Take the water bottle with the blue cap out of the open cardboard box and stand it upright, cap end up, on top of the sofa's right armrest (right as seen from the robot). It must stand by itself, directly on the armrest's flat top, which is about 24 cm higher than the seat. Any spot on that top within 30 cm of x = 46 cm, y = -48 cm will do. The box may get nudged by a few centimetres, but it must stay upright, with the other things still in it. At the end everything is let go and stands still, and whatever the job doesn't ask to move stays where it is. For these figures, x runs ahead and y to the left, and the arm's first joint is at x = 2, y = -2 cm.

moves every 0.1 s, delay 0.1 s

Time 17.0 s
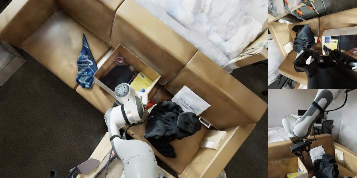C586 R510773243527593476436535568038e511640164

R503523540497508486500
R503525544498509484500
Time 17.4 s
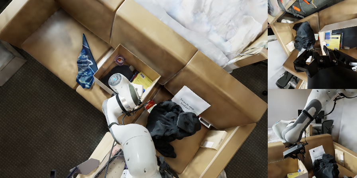C586 R510780253536589473445544571038e510649177

R504528537498508484500
R505531540498509482500
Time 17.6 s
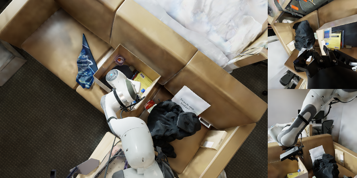C586 R510783257540587471450547572038e509655183

R504525532498507486500
R503529531498507487500
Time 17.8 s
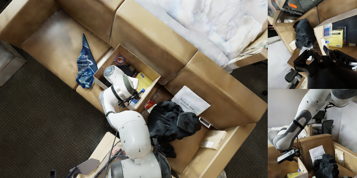C586 R510788261545583469456552573038e507662188

R505532530499506488500
R507535532499507487500
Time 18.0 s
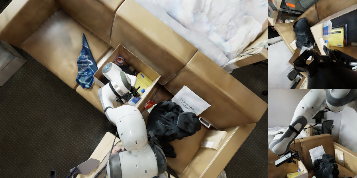C586 R510793264548581467460554574038e504669193

R506528526499505489500
R505532523499505490500
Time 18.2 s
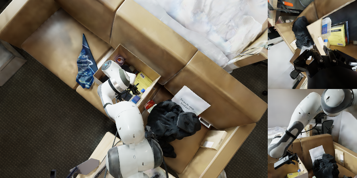C586 R510798267551579465464556574038e502676196

R505533521500504491500
R506532520500504492500
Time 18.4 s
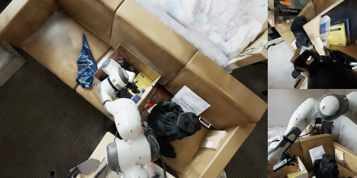C586 R510803269553577464467558575038e500682199

R506529518500504492500
R505520514500503493500
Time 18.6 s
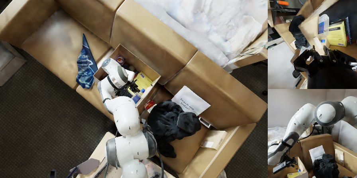C586 R511808271554575463469559575038e499689201

R505515512500502494500
R504511510500502495500
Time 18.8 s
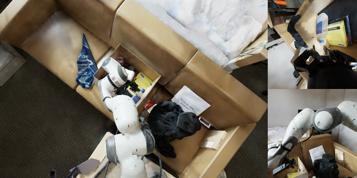C586 R511812272555574462471560575038e498694202

R505509509500502495500
R505507507500502495500
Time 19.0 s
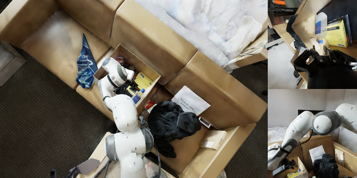C586 R511814273556574462472560575038e497697202

R505507506500502495500
R504506506500502495500
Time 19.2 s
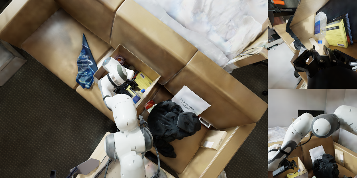C586 R512816274556573462473560575038e497700203

R504506505501502496500
R503506505501501496500
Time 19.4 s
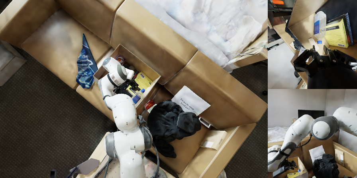C586 R512817274557573461473561575038e496702203

R503503504500501496500
R503500504500501496500
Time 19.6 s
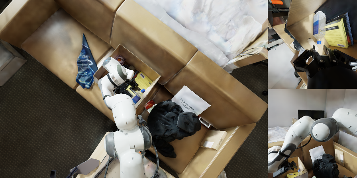C586 R512819274557573461474561575038e496703203

R503497504500501497500
R503496503500501497500
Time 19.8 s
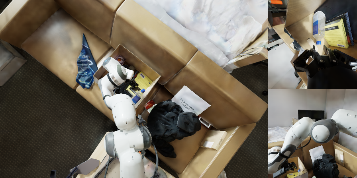C586 R512819274557572461474561575038e496705203

R504495503500501497500
R504494502500501497500
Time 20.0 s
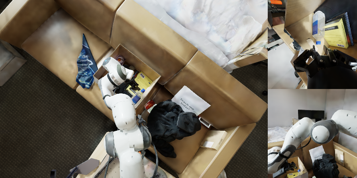C586 R512819275557572461475561575038e496705203

R503496502
R501498501
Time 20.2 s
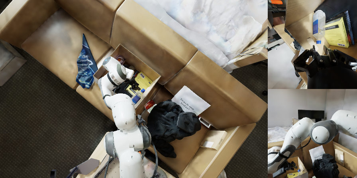C586 R513818275558571461476561575038e495705203

hold
hold
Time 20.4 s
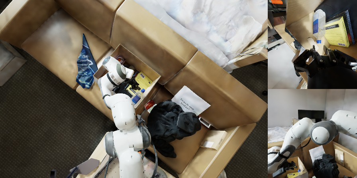C586 R513818275558571461476561575038e495706203

hold
hold
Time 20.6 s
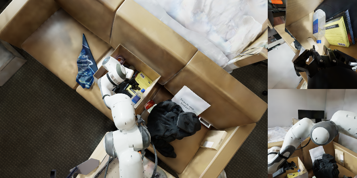C586 R513818275559571461476561575038e495706203

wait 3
R502510497
R504522495
R507530492
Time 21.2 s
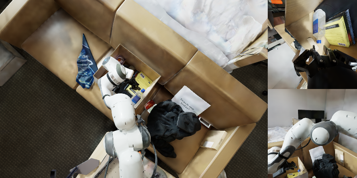C586 R513819274559570460477562575038e495707203

R510536491
R512534493
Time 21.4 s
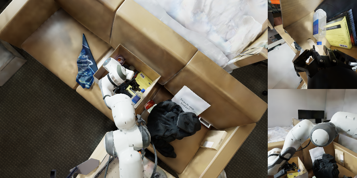C586 R514824272559569459478563575038e495709203

R514529493
R514524494502499502500
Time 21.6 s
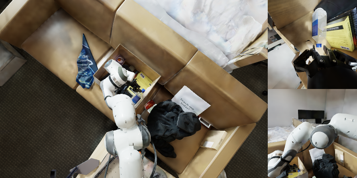C586 R516828271560569459478563575038e496711203

R513520494502500503500
R511517494502500503500
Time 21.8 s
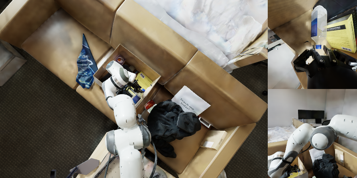C586 R519831270560569460478563575038e496712203

R509515493502500503500
R507513494
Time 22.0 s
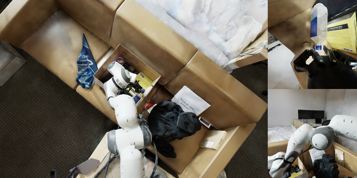C586 R520833269560569460478562575038e497713204

R506512494
R504510495
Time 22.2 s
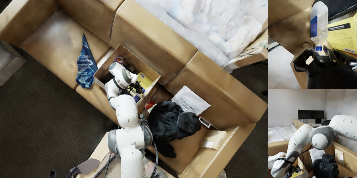C586 R521834269559570460478562575038e498713204

R503508496
R502507497
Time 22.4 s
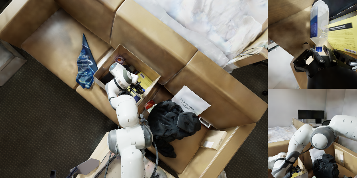C586 R522835268560569460478562575038e498713204

R501506498
R501505498501499502461
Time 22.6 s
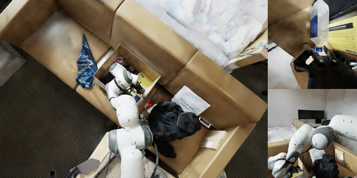C586 R522835268560569460478562575038e498713204

R500505498501499502461
R500505498501499502464
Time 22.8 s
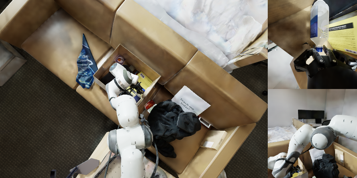C586 R522835268560569460478562575030e498713204

R500505498501499502470
R500504498501500502470
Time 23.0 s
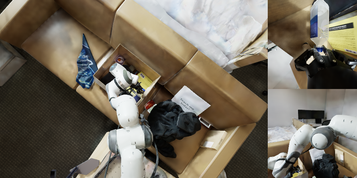C586 R522835268560570460477562575029e498712204

R499503498501500502470
R499503498
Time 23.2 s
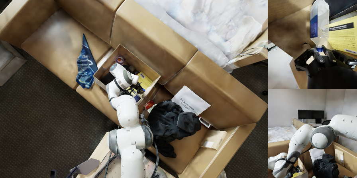C586 R522835268560570461477562575029e498712204

R499503498
R499503498
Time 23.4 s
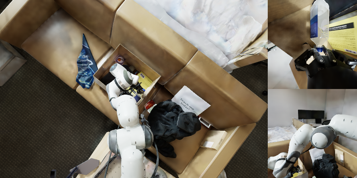C586 R522835268559570461477562575029e499712204

R499503498
R493494505
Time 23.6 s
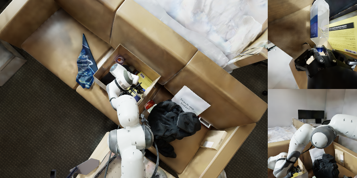C586 R523836268559570461477562575029e499711204

R487485511502500500490
R481467519504500498490
R475450527506500496490
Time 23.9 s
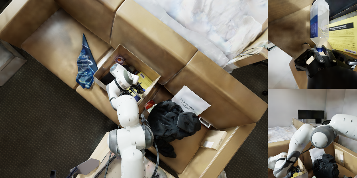C586 R522834269559571462477561576029e498710204

R479431526509501493490
R486419519511501489490
